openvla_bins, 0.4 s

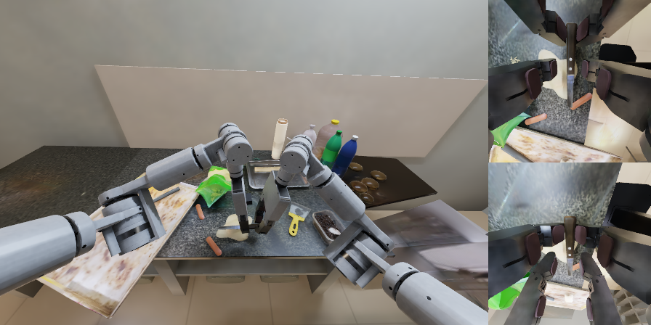R 63 292 763, -25 77 58, 1 60 -80, 21. L 4 272 748, 11 79 60, 5 60 -80, 64. Base. Camera 765, 4 -80 -60

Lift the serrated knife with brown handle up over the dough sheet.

128 128 128 128 128 128 51 140 153 144 127 126 126 159 128 128 128
